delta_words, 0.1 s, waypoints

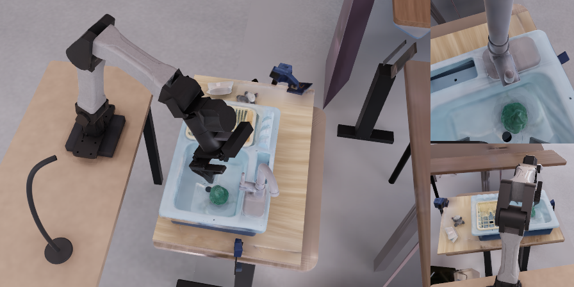R -1 1019 650, 45 85 -28, -50 -2 -86, 73. Camera 1109, 0 81 58, 100 0 0

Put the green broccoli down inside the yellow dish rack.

R left 12 up 1 near 11 ccw 1 tipright 1 open 1
